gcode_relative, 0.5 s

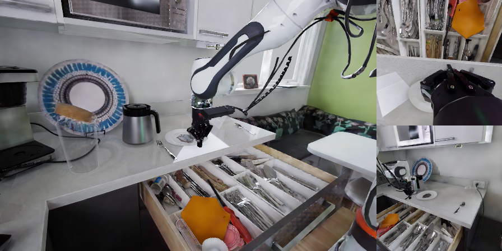R 555 122 54, -1 -2 -100, -14 99 -1, 0. Camera -35 529 382, 82 -48 -32, -49 -87 4

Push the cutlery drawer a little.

G91 G1 X-37.5 Y-46.8 Z-5.2 A-0.1 B-0.2 C1.6 S0.0
